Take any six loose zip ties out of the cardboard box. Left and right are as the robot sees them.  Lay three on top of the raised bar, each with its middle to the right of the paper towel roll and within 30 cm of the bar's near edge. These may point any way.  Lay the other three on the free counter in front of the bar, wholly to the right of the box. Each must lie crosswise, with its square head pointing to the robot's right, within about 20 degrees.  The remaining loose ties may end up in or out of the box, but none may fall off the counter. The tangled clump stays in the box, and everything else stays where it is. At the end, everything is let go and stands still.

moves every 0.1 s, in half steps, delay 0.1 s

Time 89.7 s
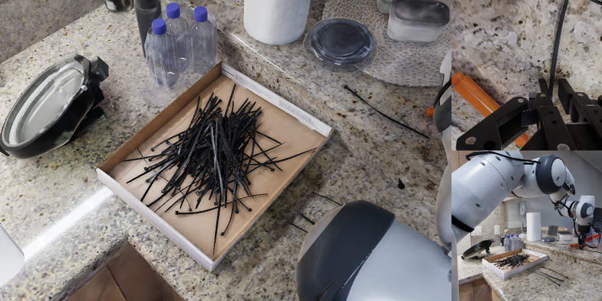C555 R615681381498598522445517418018e539594277

R490496508504496505500
R492496505502496504500
R496498502
hold
hold
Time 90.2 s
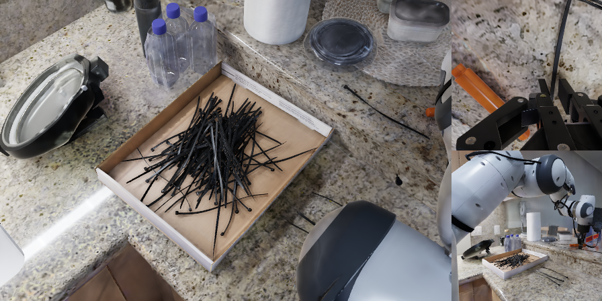C555 R614680382496597524447518417018e539594277

hold
hold
hold
hold
hold
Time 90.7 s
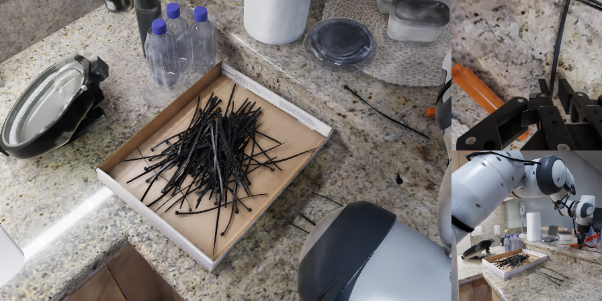C555 R614681382495597523447517417018e539594277

R498480499
R498460499
R475450505500508500500
R452444507499514502500
R424458511498524503500
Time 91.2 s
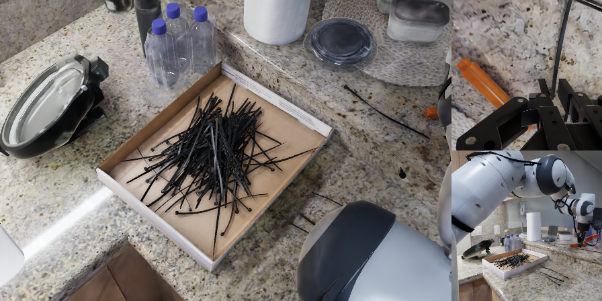C555 R613677383495597524446518418018e538594277

R404474509495528504500
R391488506493532503500
R392496502494532501500
R397498498496534500500
R403498492495536497500
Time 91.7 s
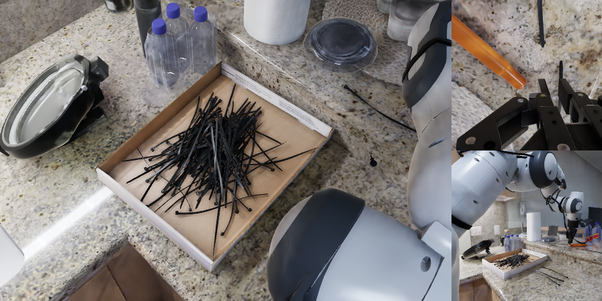C555 R597673390493597523435513426018e532588278

R407498490495536497500
R407496490496536495500
R408496491496536495500
R409496489496534495500
R411496490496534495500
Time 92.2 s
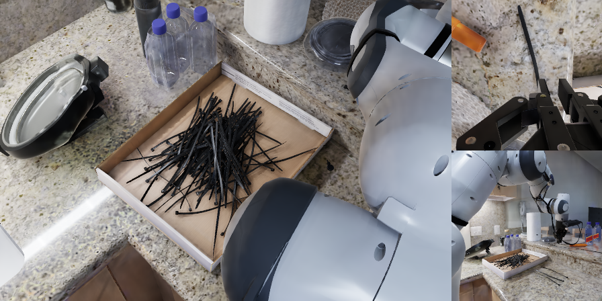C555 R578674395494597522422509439018e523582279

R414496490497534493500
R416496491497534493500
R417496489497534493500
R417496492497534493500
R419496493497534491500
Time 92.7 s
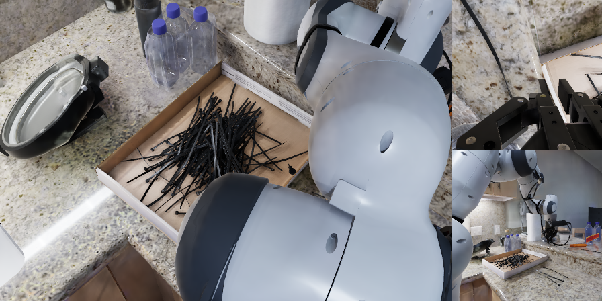C555 R560674398495598520412505454018e516578279

R419496493497534491500
R419498493498534492500
R421504494499536494500
R423510493499536494500
R427518495500536493500
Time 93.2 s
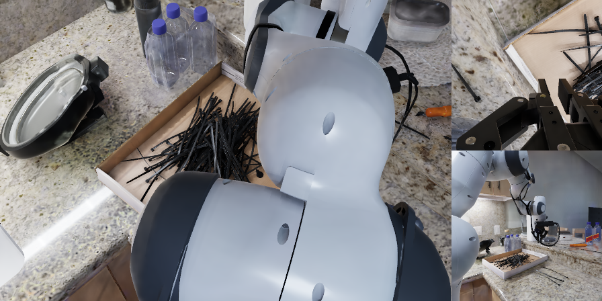C555 R541675402497598518404502471018e509577281

R428524497500536493500
R430530498500536493500
R431536500499536494500
R434542503499536494500
R435546508500536493500
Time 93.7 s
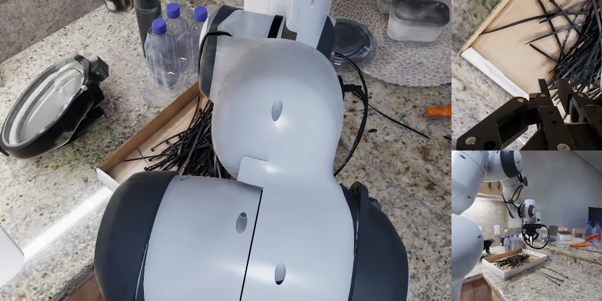C555 R524680404498599515400500491018e502577283

R439552510500538493500
R443552511502536494500
R463540509502528494500
R477536509503522492500
R489532510503520492500
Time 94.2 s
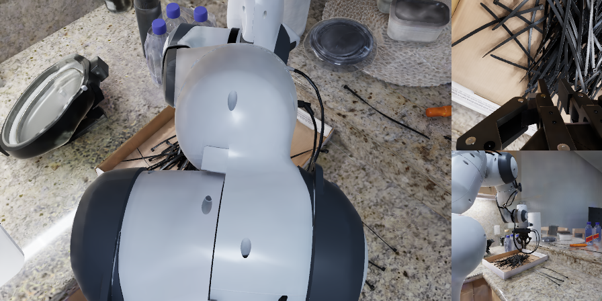C555 R510689406499599513400498510018e497580287

R493530510504518493500
R492528512504516493500
R497522512504514493500
R501520510505512492500
R503518509505510492500
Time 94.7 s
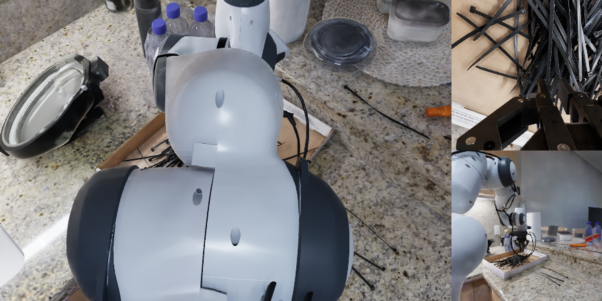C555 R506694406500599512402497518018e496582289

R505518508504508491500
R505518508503508492500
R505518508503508492500
R506512509505506492500
R510508507505506492500
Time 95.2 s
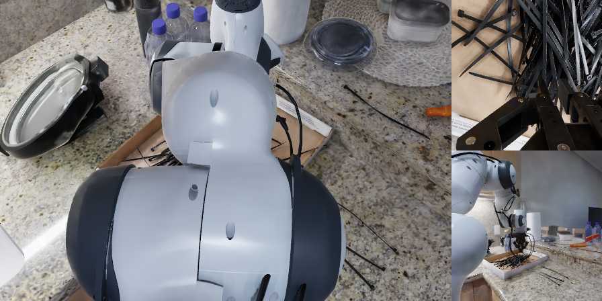C555 R504697407500599511402497522018e495584291

R512502508505504492500
R513500506505504492500
R513500506505504492500
R511500505505504492500
R509502501503502492500
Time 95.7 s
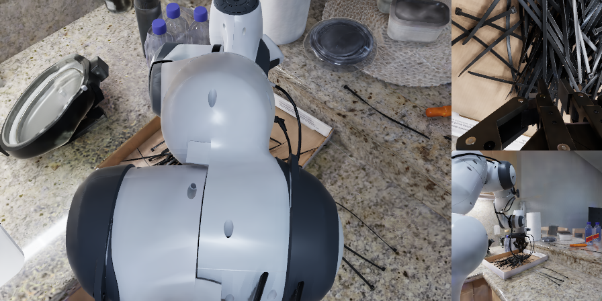C555 R505698408501599513403498523018e495584291

R505502496
R503502495
R502500494
R502500494
R502500494
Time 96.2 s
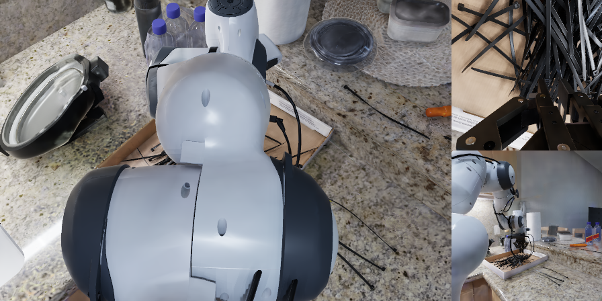C555 R506698408504599514403501524018e494585291

R500498496
R500496496
R499496497
R499496497
R499496497
R499496497
R499496497
R499496497
R499496497
R499498497
hold
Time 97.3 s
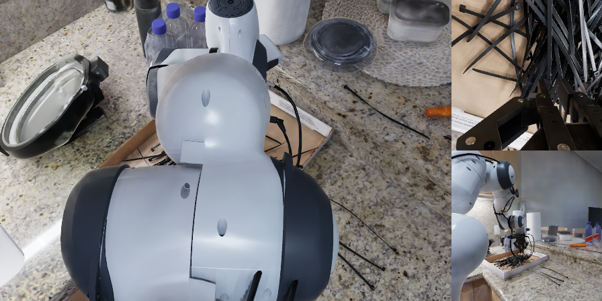C555 R506698408504599514403501524018e494584291

hold
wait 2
R499504497502498511500
R500506496503496521500
R500510496508494536500
R503510495511492545500
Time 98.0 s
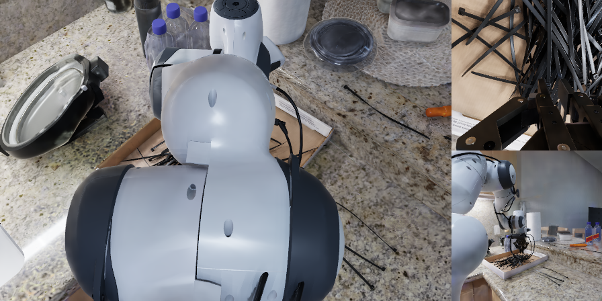C555 R506699407500599514403497523018e496584291

R503510495513492546500
R502510494513492546500
R497510498512492544500
R492512502512492541500
R491514506509492537500
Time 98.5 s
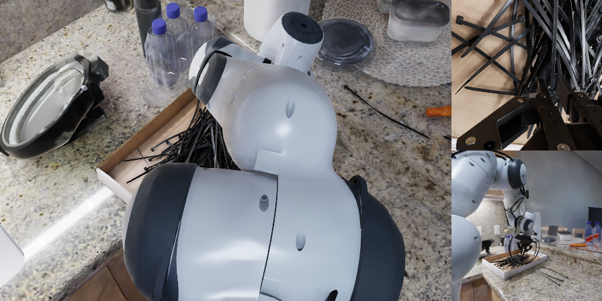C555 R507700404471594519407468516018e508584288

R490516508509494534500
R487518509507494530500
R486518510504496527500
R484520514503498521500
R482522517502498516500
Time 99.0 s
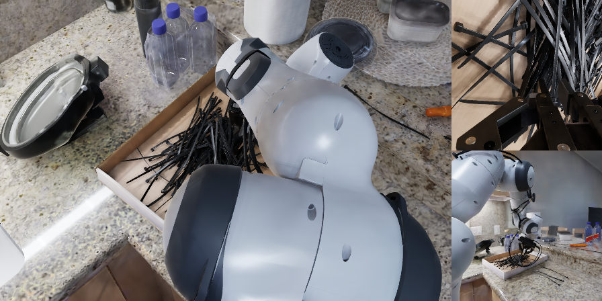C555 R507702403459589522411456512018e514586288

R483520520502498511500
R484516521502500511500
R490512522503500509500
R495508523503502509500
R496506524503502507500
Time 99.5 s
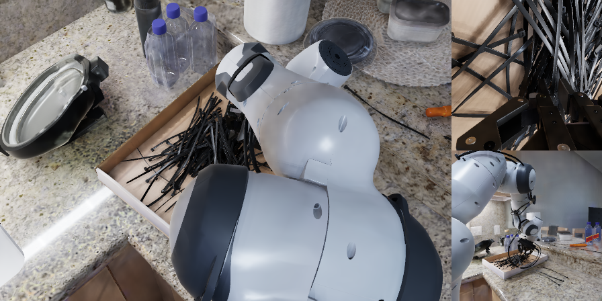C555 R505705402457588521412454511018e515587288

R498504525503502507500
R498504525503502507500
R498504525503502507500
R498506522503502507483
R499506516501500506483
R498506511501500503487
R498502503
